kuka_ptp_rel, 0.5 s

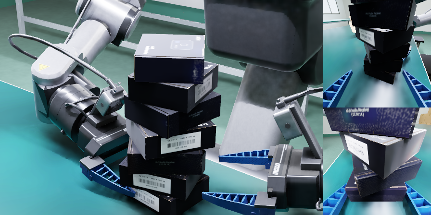R joints -21 -26 23 -72 72 -63 -9, 346 19 16, 8 96 -27, 100 -9 -1, 92. L joints -3 40 -10 -82 -51 -66 16, 339 145 65, 34 -93 -15, -94 -34 0, 101. Camera 885 463 465, -72 -56 -42, -62 79 1

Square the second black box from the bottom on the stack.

R: PTP_REL {A1 -4.46, A2 0.68, A3 -0.13, A4 6.54, A5 -1.12, A6 -3.65, A7 -2.68}
R: GRIP(81.5)
L: PTP_REL {A1 -0.68, A2 -0.46, A3 -0.49, A4 0.23, A5 -0.37, A6 0.52, A7 -0.16}
